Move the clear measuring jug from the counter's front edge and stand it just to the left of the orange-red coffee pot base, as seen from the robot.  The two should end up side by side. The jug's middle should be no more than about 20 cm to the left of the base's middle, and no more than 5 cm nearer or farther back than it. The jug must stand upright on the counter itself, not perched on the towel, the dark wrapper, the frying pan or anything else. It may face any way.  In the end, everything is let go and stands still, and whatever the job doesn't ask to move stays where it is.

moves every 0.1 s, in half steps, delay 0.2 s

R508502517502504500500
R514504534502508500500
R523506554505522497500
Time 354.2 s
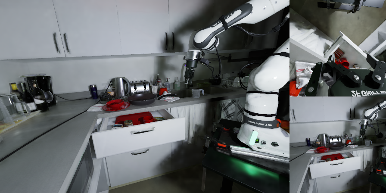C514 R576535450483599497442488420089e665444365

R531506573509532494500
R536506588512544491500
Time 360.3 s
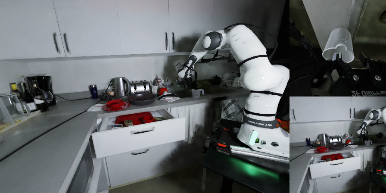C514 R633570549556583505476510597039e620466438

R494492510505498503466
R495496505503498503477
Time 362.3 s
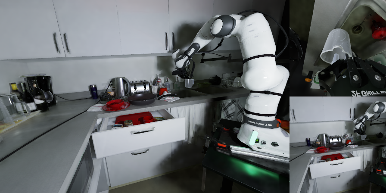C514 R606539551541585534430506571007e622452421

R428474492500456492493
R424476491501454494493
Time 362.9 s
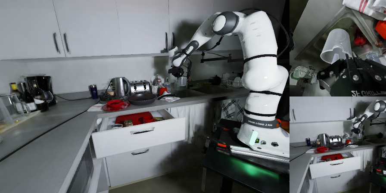C514 R587534551529585545412506547007e621451418

R426490492501458494493
R423490493501456494493
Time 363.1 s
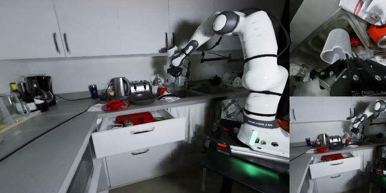C514 R580533551525584548408506538007e621450418

R431494493501460494493
R425496494499458496493
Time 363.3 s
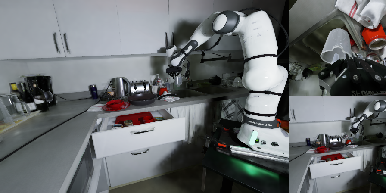C514 R575532551521584550405506529007e620450418

R418500498499454496493
R426504500499460496493
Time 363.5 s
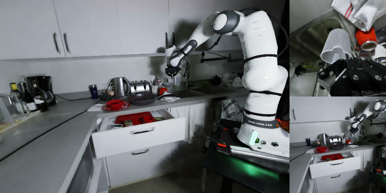C514 R567531550515583553402506517007e619450418

R421508504499458496493
R415510507499456496493
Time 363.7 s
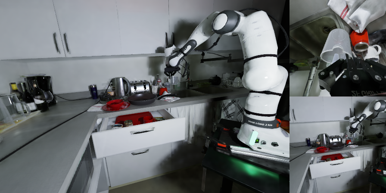C514 R563531550511583554401506510007e619451418

R424510509499460496493
R419510514499458496493
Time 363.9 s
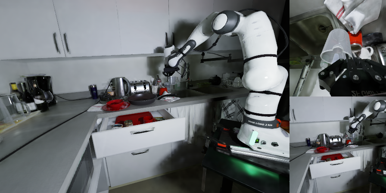C514 R555531549504583555400507498007e618451418

R414512519500454498493
R427512521500460498493
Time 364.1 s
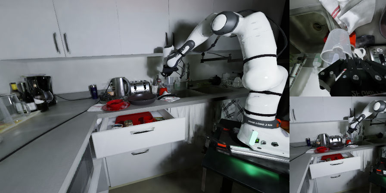C514 R550532549499584555401507488007e617452419

R421518524500458498493
R416522527500454498493
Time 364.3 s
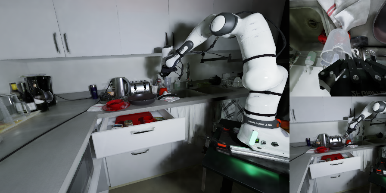C514 R545532549495584555402507480007e616453421

R430520526500462498493
R427528529502458498493
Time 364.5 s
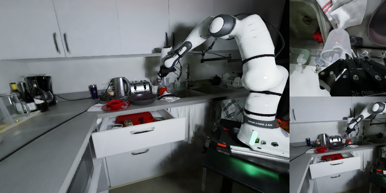C514 R538533549489584553405507469007e615455423

R421534532502454498493
R435530529502462500493
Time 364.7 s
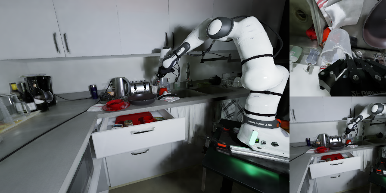C514 R533535550484584552409507460007e614458426

R436544535502458500493
R437554539502454500493
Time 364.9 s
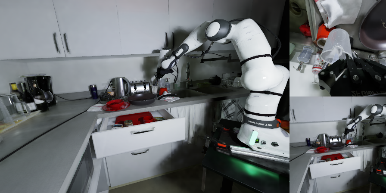C514 R529537551480584550412507453007e614460428

R448548534502462500493
R459562536502460500493
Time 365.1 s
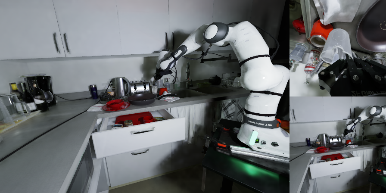C514 R525540552476584548417508445007e613463432

R468568532502458502493
R476562528500462502493
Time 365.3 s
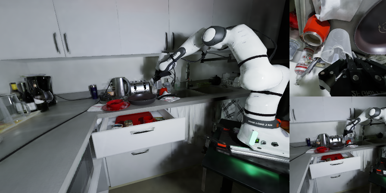C514 R522545554471584545424508436007e613467436

R485560524500468502493
R488550521502474502493
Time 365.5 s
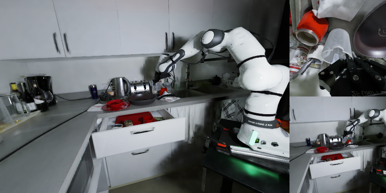C514 R521549555467584543429508430007e614470439

R489544515502476502493
R490538510502480502493
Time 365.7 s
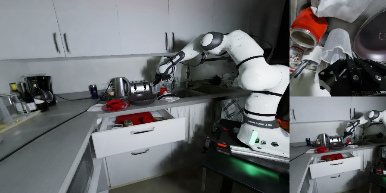C514 R521553556465584541433507426007e615472441

R492526510502484502493
R494522510502488502493
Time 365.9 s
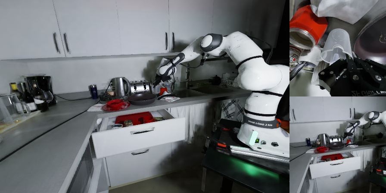C514 R521556557463584539436507423007e615474443

R494520508502492502493
R494522508502494500493
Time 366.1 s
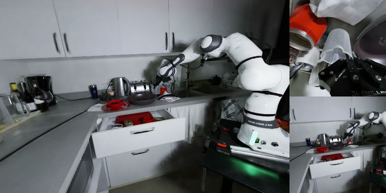C514 R521557557462584538438507422007e616475444

R493524506502494500493
R495524505502494500493
